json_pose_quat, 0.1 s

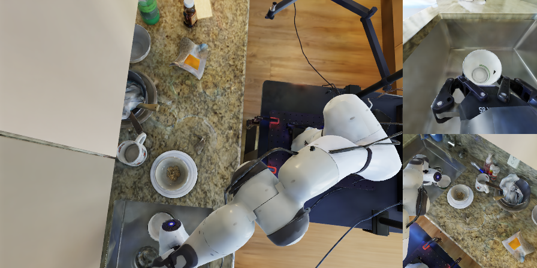R 510 612 92, -2 82 -57, 100 2 -1, 81. Camera 431 149 1181, 1 -16 -99, -99 -10 0
{"arm": {"position": [0.510, 0.612, 0.092], "rotation": [0.335, -0.623, -0.629, -0.323], "gripper": 0.081}}

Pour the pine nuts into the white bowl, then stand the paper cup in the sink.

{"arm": {"position": [0.509, 0.616, 0.066], "rotation": [0.332, -0.626, -0.624, -0.329]}}
